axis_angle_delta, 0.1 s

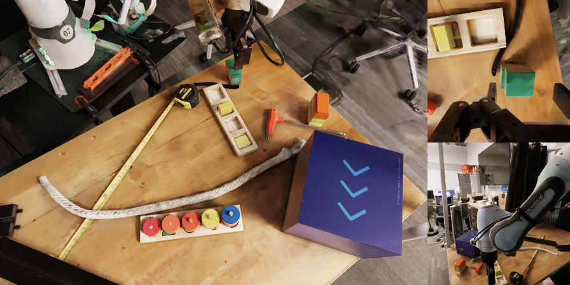R 470 222 82, -2 0 -100, -84 55 2, 63. Camera 765 -190 602, -30 34 -89, 75 66 0

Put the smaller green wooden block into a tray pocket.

position: 0.2 0.0 -0.1; rotation: -0.09 -0.95 -0.31 0.7; gripper: 6.3
